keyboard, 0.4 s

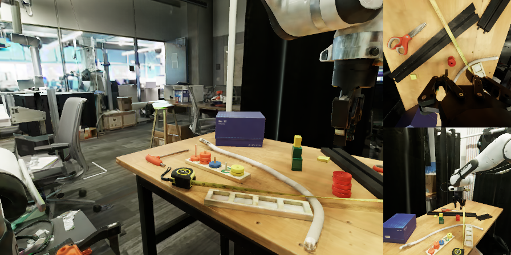R 335 137 482, -1 100 0, -73 0 -69, 56. Camera 271, 0 21 98, 100 2 0

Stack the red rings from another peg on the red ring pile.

-
